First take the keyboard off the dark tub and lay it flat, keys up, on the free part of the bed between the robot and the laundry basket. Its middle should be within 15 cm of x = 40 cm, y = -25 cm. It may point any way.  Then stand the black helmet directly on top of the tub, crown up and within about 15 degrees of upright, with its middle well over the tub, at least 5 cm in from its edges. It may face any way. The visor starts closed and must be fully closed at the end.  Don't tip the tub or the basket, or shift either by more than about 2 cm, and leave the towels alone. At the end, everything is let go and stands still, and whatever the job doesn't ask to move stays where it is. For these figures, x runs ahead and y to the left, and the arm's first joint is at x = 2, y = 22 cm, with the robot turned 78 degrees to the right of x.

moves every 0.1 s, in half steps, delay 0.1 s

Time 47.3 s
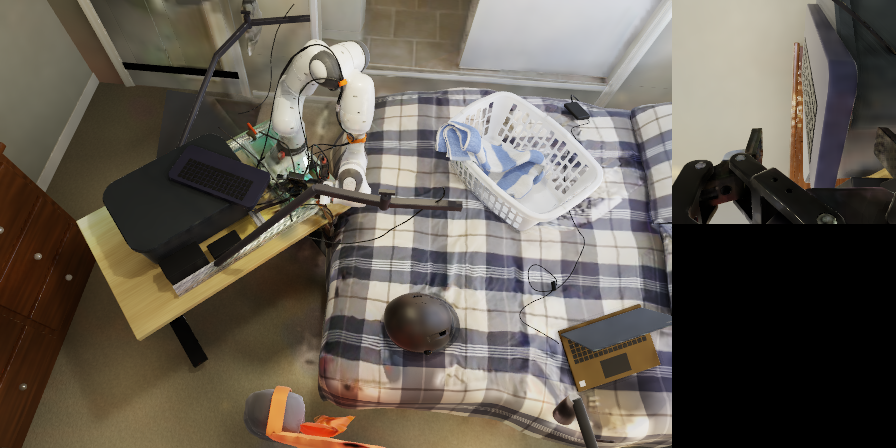C563 R441855473401497515497600502080e501752518

R505530531494498492505
R505530534495496494500
R504528529494498495500
R502524526494500495500
R499522523494502495500
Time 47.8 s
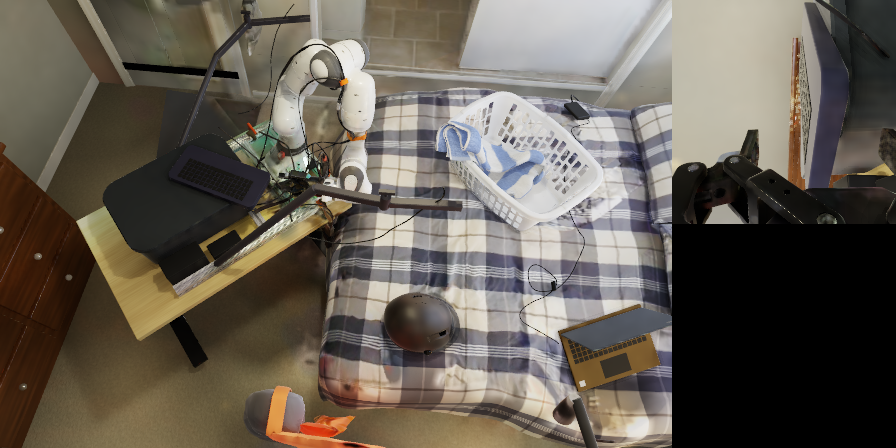C563 R442856475401497513497600502085e501752519

R498522521495502494500
R498522521495502494500
R500522520495502494500
R500518517495502494500
R501510512
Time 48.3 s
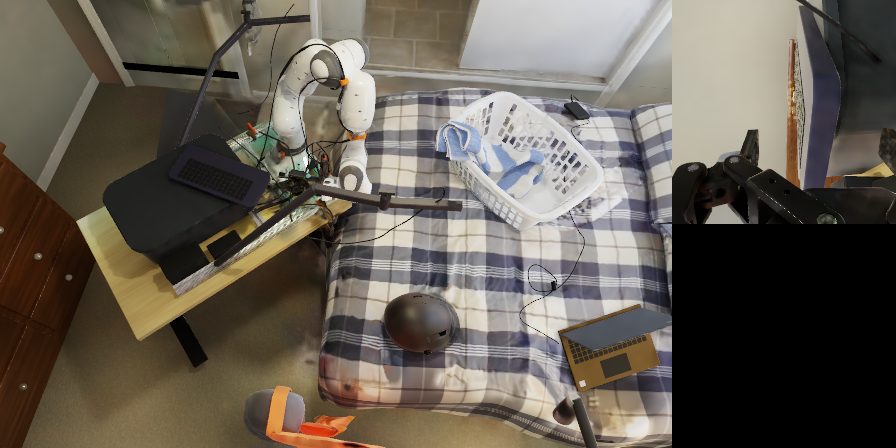C563 R442858477401499513499600501085e501752520

R500504507
hold
hold
hold
hold
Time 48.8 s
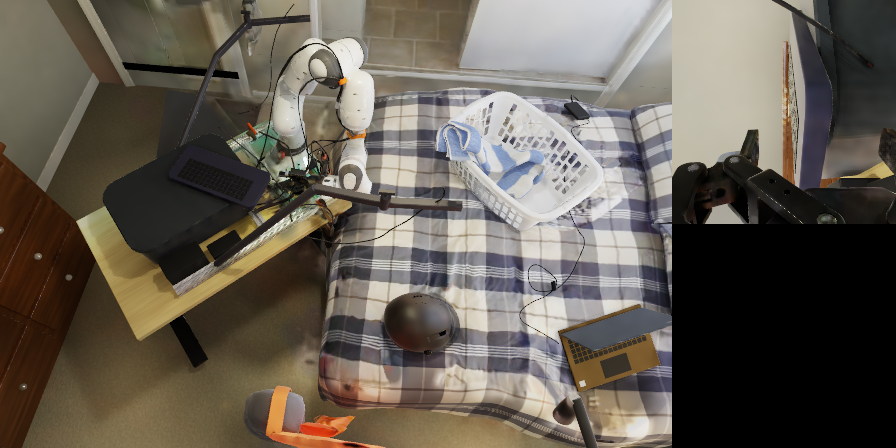C563 R442859478401501514501600500085e500751520

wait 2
R489502498
R477504499
R453508500500500503488
R436510500500500503488
R439506495500500503491
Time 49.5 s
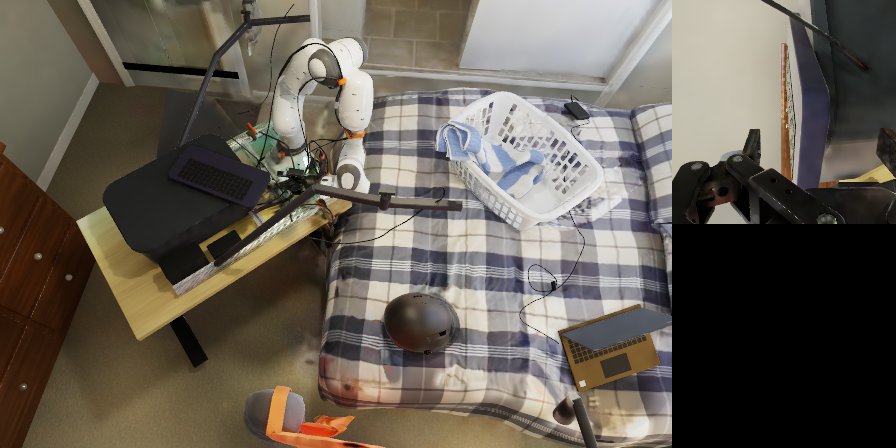C563 R438860480401502515502600500073e500751520

R440502492500498503492
R447500489500498503492
R452500488500498503493
R457498489500498503494
R462498488501498502494
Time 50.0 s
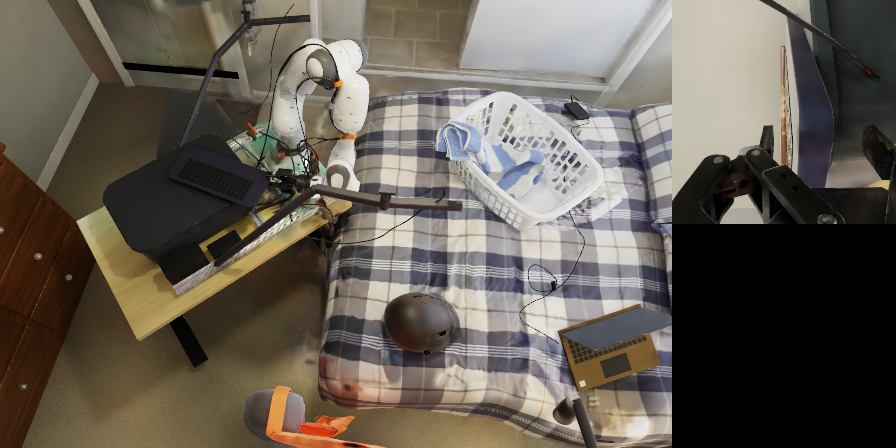C563 R430861481401501515501600499065e499751518

R465496486501498502493
R468496486
R471496487
R472496488
R472496488
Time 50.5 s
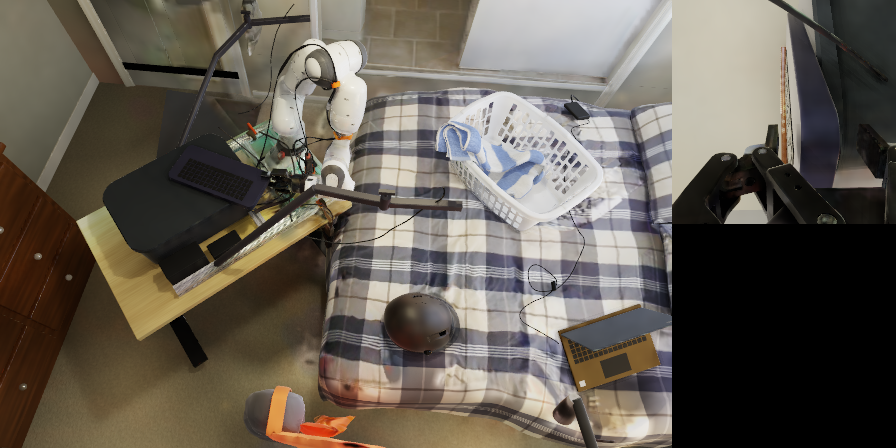C563 R425861481401501515501600500058e498751517

R478496486
R482496486
R487496485
R489496485
R489496485
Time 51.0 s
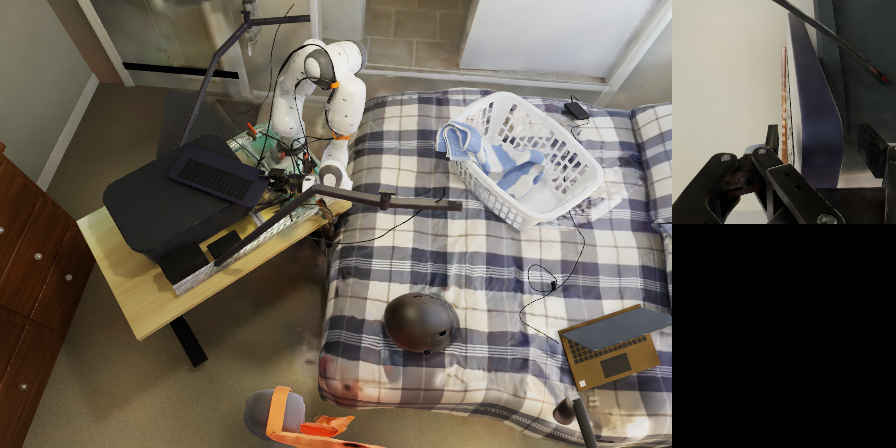C563 R424861481401500515500600500058e498751517

R491498487
R494498492
R498500497
R502500499
hold
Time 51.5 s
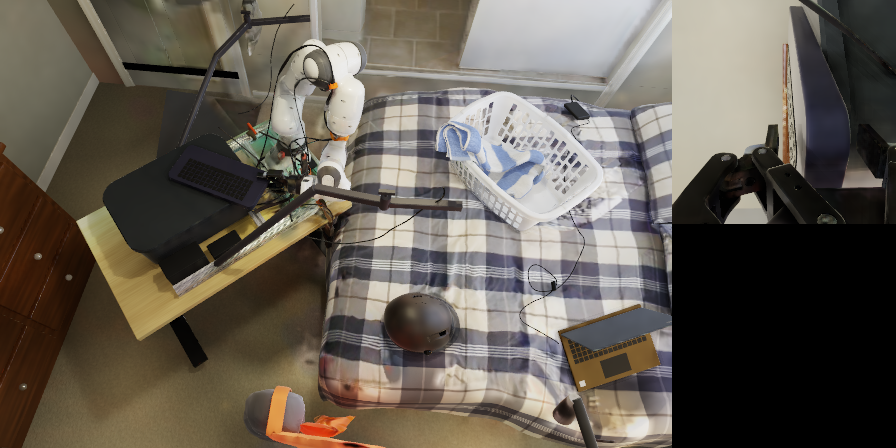C563 R422860480401500515500600500058e497750516

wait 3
R497498500500498500492
R490498500500498503492
R491498501501500502460
R491500504500500500460
R492500503500500500460
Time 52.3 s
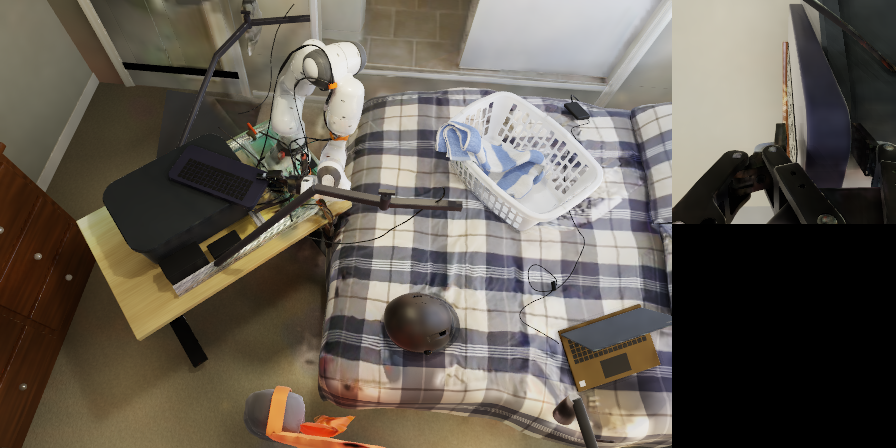C563 R422860479401500514500600500037e497750516

R492500503500500500463
R494500505500500500472
R494502505500500500474
R494502505500500500474
R494502505500500500474
R494502505
R494502505
R494502505
R494502505
R494494505
R494486505
R494474505
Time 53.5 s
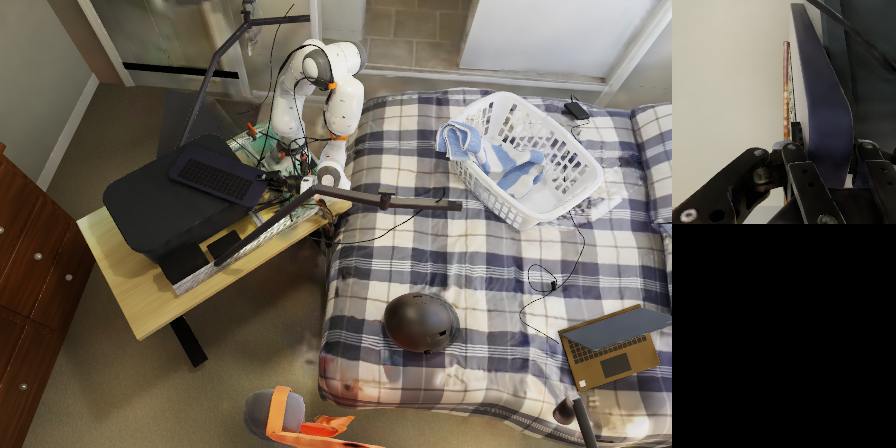C563 R422860479401500514500600500026e496749516

R495462504
R499464506
R503468508
R505472506
R505476506502500506490
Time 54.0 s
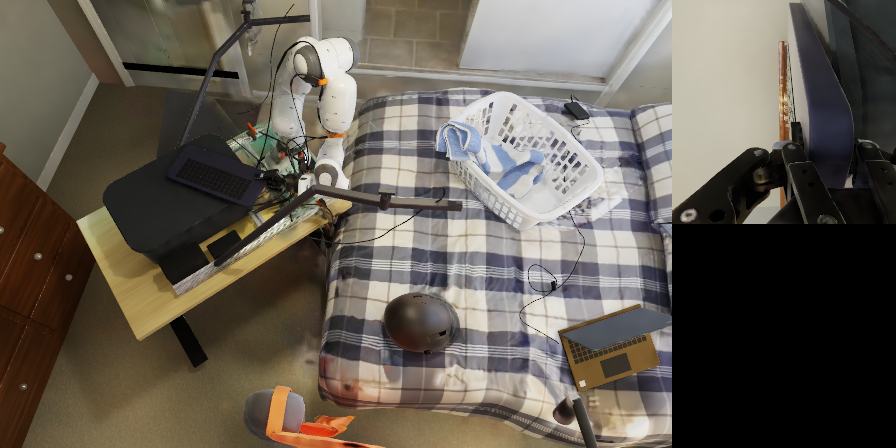C563 R421858479401503514503600499026e491746516

R505478506500502507490
R505478504500502507490
R505478504500502507490
R505480504500502507490
R504484502502500506490
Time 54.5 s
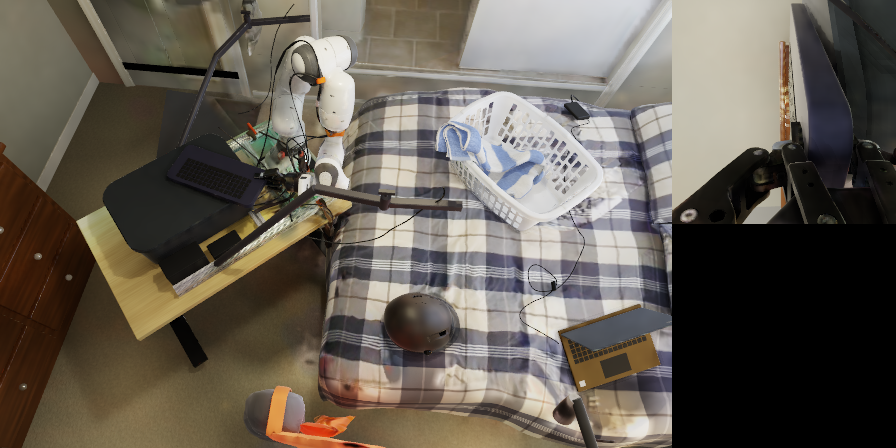C563 R421857480401502514502600499026e489746517

R503490500
R501494502
R501496502
hold
hold
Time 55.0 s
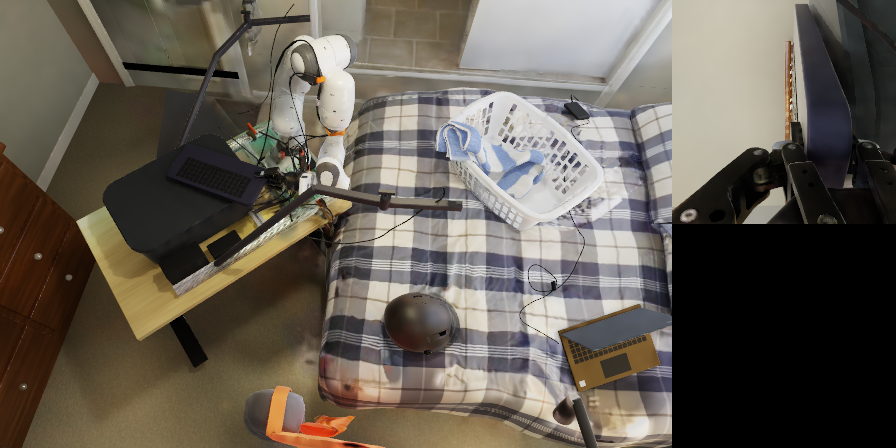C563 R421856480401501514501600499026e489745517

hold
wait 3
R508476497
R515454494
R523460488
R527476483
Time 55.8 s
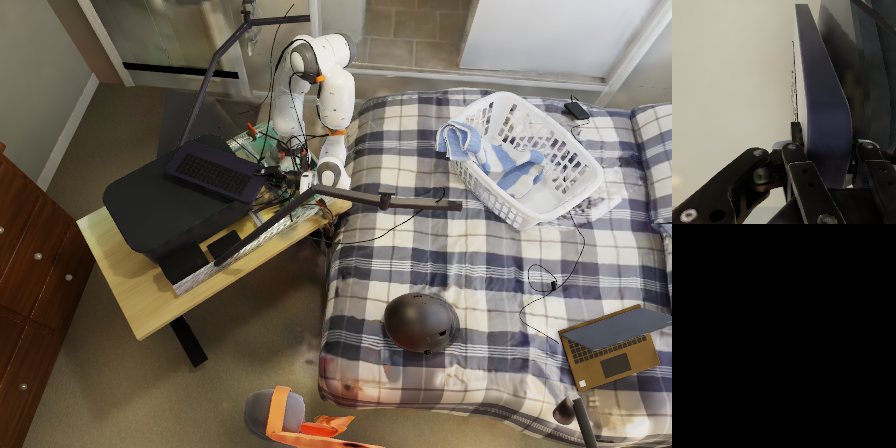C563 R424850480401497514497600500026e488744518

R541490468500498493490
R555492453500496493490
R549492459499496496490
R559492452500494497490
R564490448500494500490
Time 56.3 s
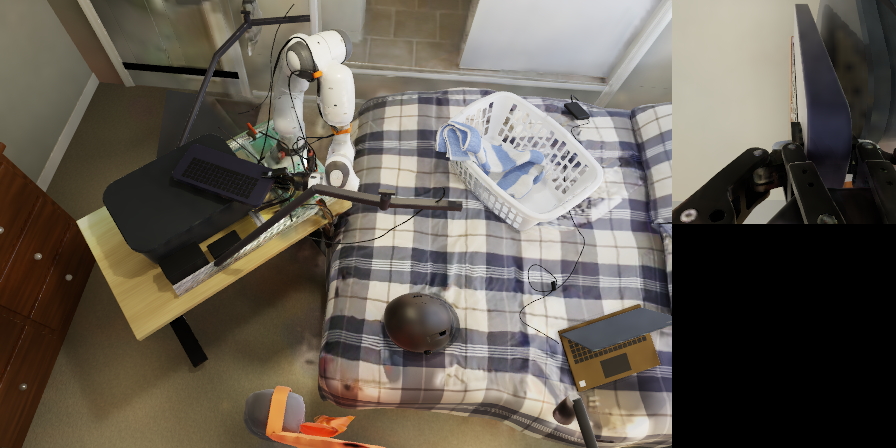C563 R432849474401501512501600500026e486744519

R572488440501494502490
R558490450501494504490
R560490446501494504490
R563488444499494506490
R571488438499494506490
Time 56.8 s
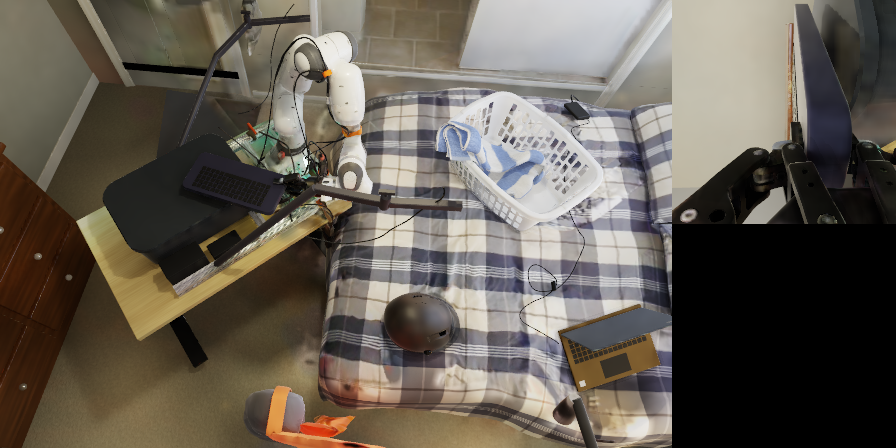C563 R443847465400502509502600500026e492746520

R558490448500496503490
R563490447500494503490
R567490449500494503490
R576488445500494503490
R589488455500494503490
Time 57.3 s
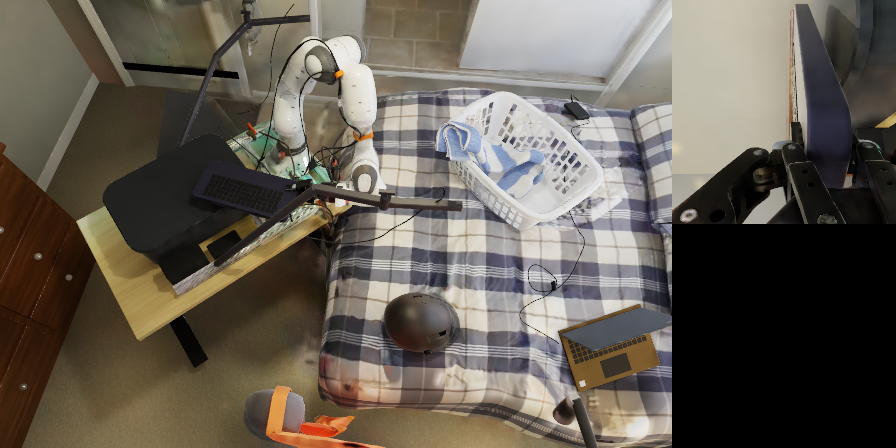C563 R456845457400502505502600500026e499750521

R596488465501492504490
R594488473501492504490
R597488487499492506490
R595488498498492504490
R596488502500492503490
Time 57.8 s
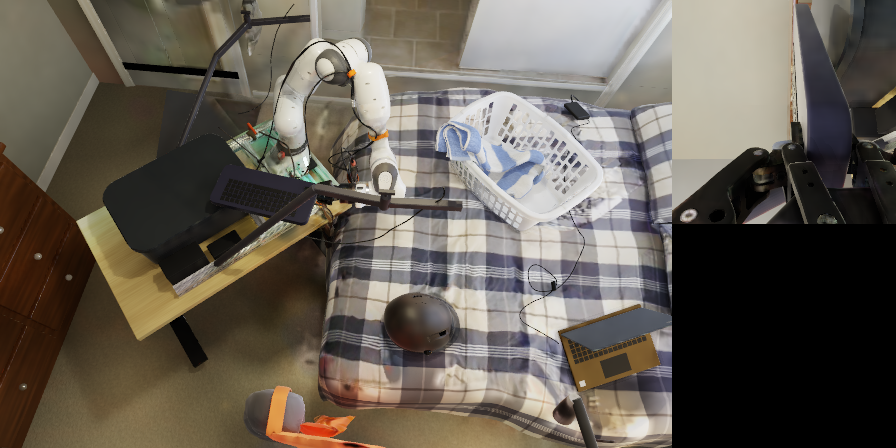C563 R473843455400501501501600500026e505755523

R572492500498494501490
R572492500498494501490
R573490501498494501490
R584488503498494501490
R569490499498494501490
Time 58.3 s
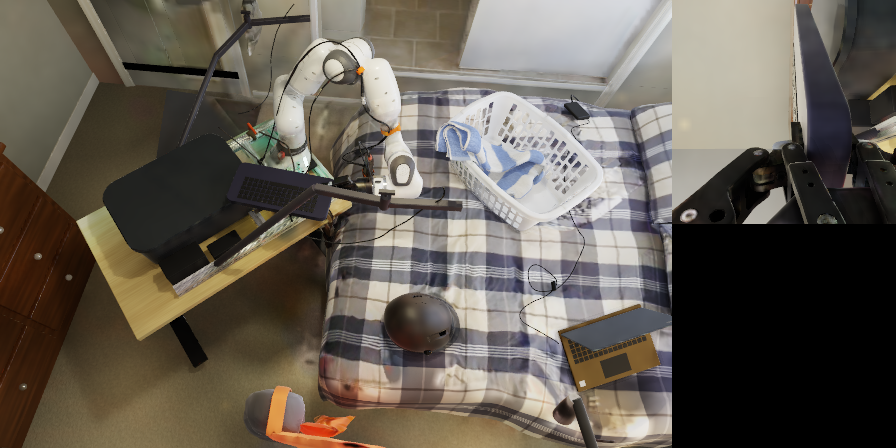C563 R488841459400501498501600500026e509758527

R573492501498490501490
R575492505498488501490
R583490509498486501490
R587490518498480501490
R589490524498474501490
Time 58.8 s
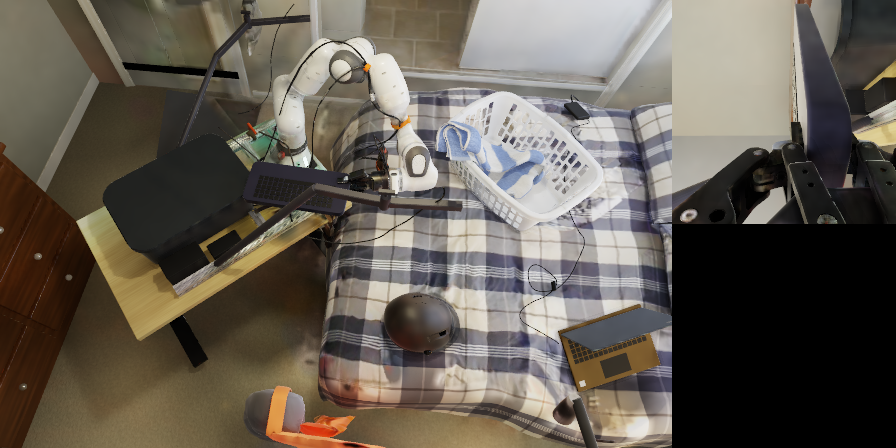C563 R503840464400501491501600500026e512760532

R575492522498474501490
R572492527498466501490
R570490528497460500490
R556488519497464500490
R560482521496458498490
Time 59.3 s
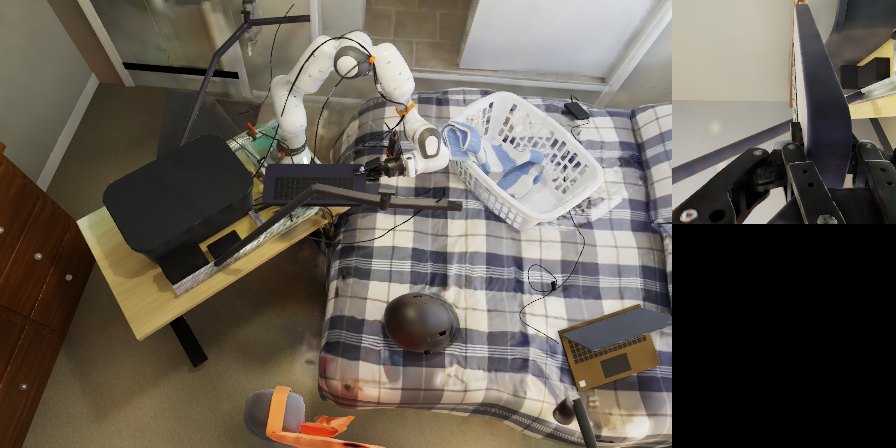C563 R517840474404500472500600502026e513761540

R562480524498456497490
R552478514496460495490
R557482520498456494490
R559486524498450494490
R543490511498460494490
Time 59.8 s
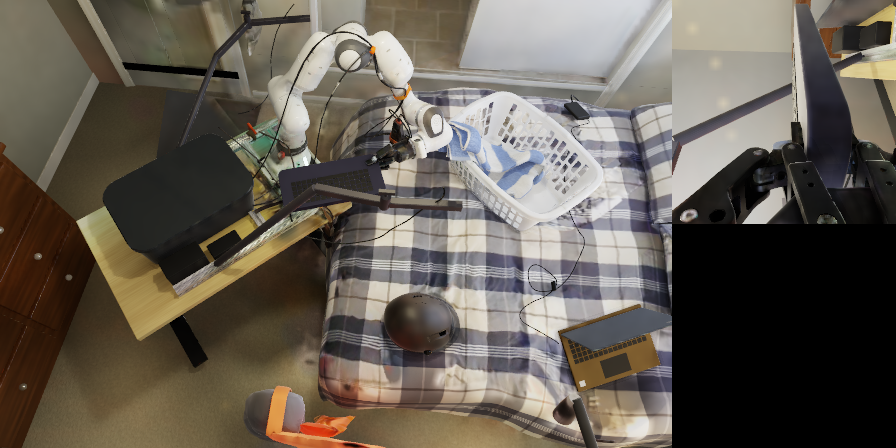C563 R528839482413500451499600502026e510760547

R545500511499454491490
R547510510500450490490
R553522508502442489490
R557528513503438488490
R557530518505436489490
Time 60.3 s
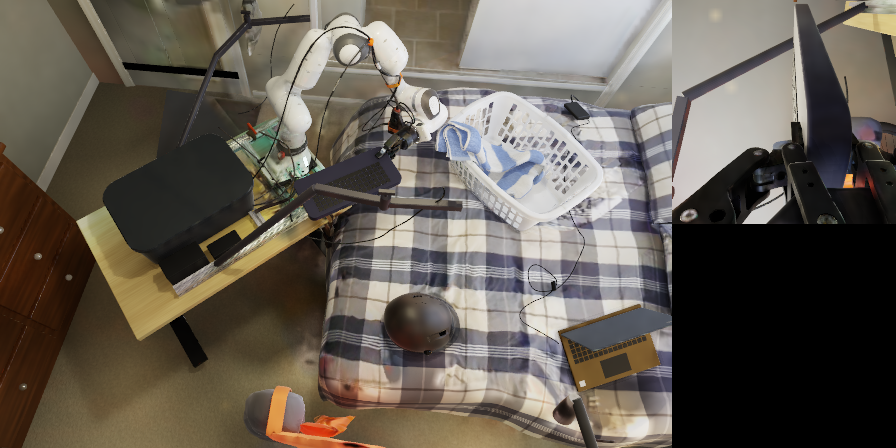C563 R538841490429501430498600503026e506758553

R559532519505436489490
R559532519506436488490
R560532518506436488490
R561538515509436489490
R562542514510436490490
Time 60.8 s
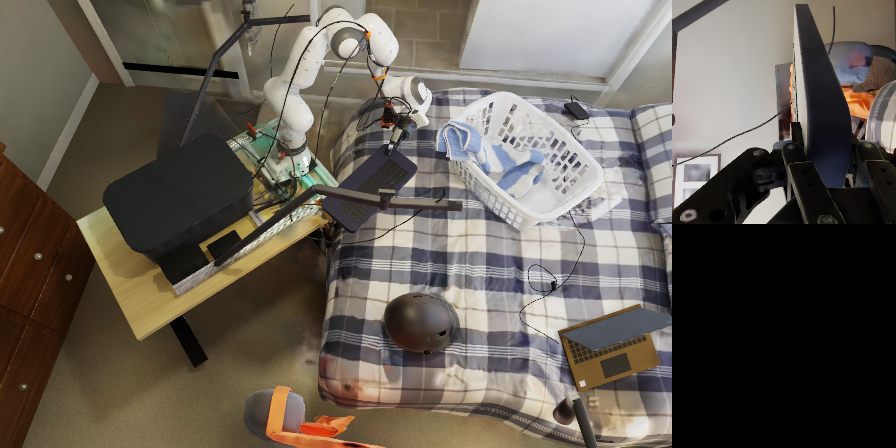C563 R548847498458503409499600504026e502756558

R563556508511436492490
R562566504514436492490
R562576500514438492490
R560580498515440494490
R545560497514456495490
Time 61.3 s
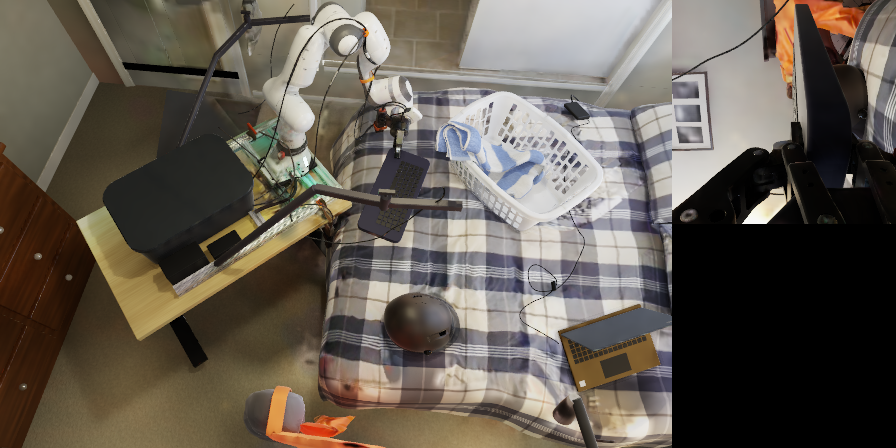C563 R559860500493508401498600508026e499755560

R546564499514456495490
R550570501514454495490
R543564501512460496490
R540574501513460498490
R540584501513460498490
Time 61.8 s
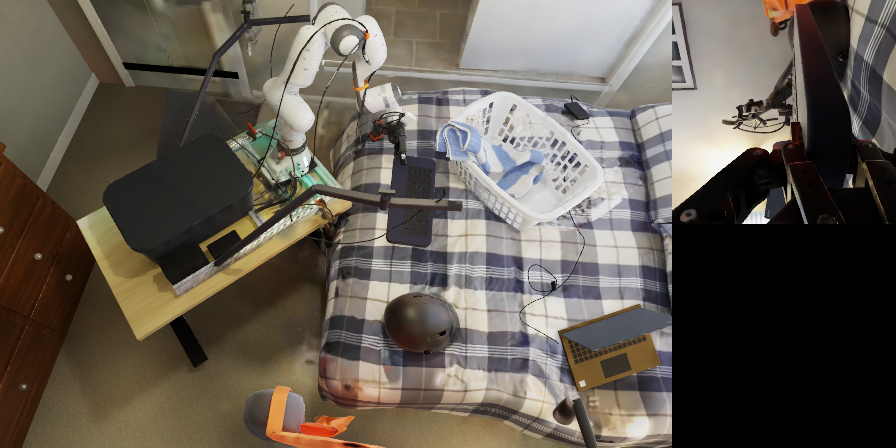C563 R567870501517512402496599511026e501756561

R540584501513462498490
R534594500514464499490
R532600499514466502490
R530600498514468502490
R519578496513478501490
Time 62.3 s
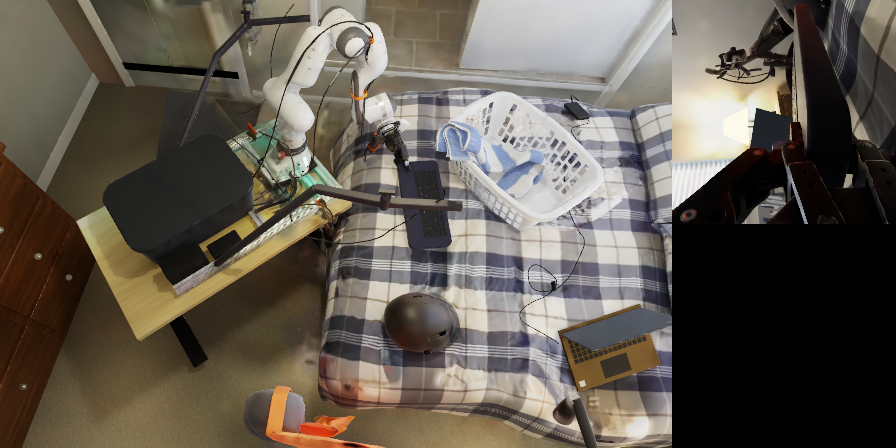C563 R573884502538515409492599513026e506762564

R516570495513482501490
R516564498513486501490
R516562498513488501490
R513558498513490501490
R511552495511492502490
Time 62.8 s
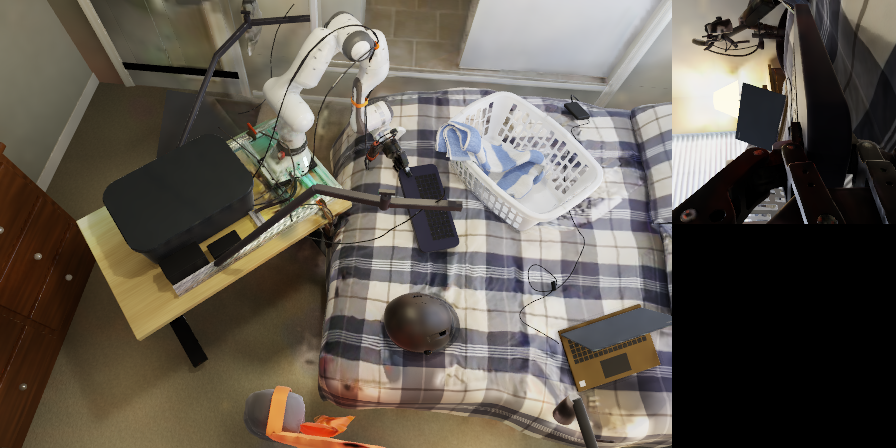C563 R576894502547516413491599513026e510769567

R506546495511494502490
R504542495511496502490
R502540496514496502490
R502540496514498502490
R500536497514498502490
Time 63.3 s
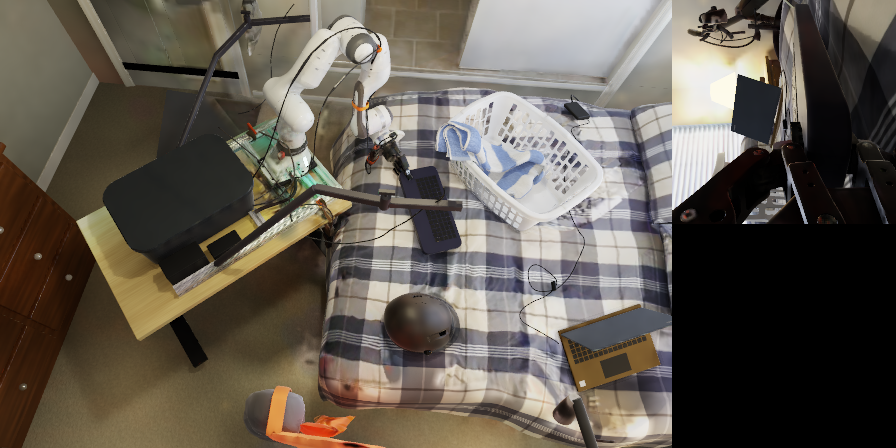C563 R577898502549516414490599513026e513772568

R499534496511498502490
R499532496511498502490
R498528497511500502490
R498526497511500502490
R498522497511500502490
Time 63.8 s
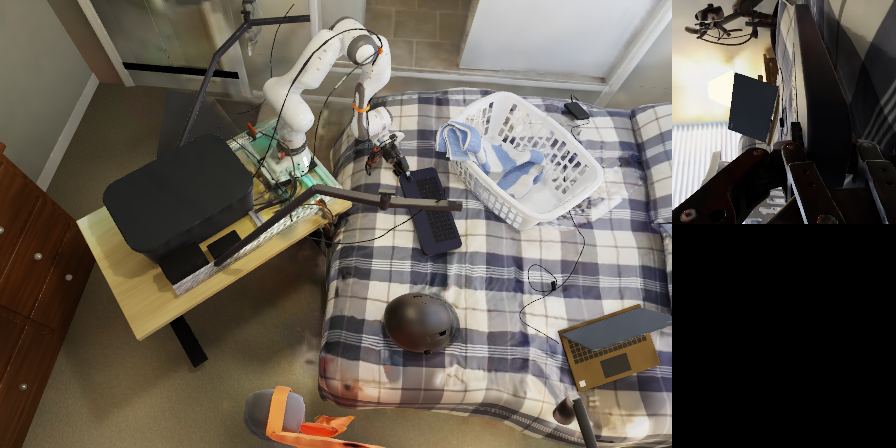C563 R577900502549516415490599513026e514774568

R495520496513500501490
R495520496513500501490
R495516496511500502490
R495508496507500502490
R494504499
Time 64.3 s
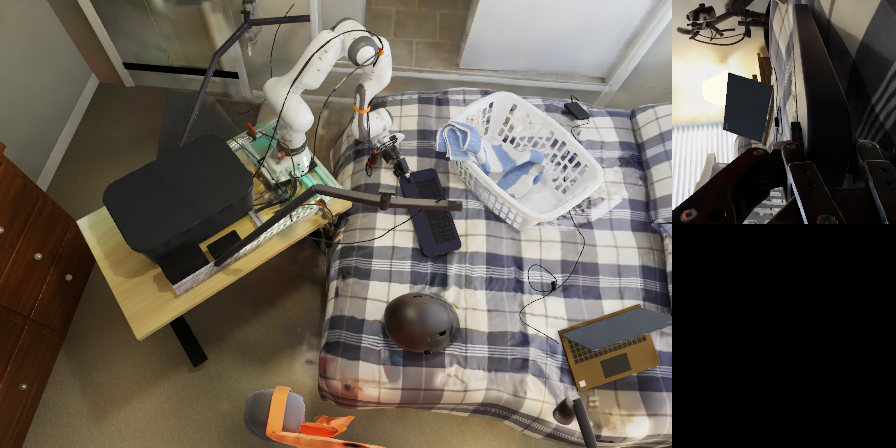C563 R577902502550519415490598516026e514774567

R496504501
R494504502
R494504502
R496510498513500508514
R498514497521500512514
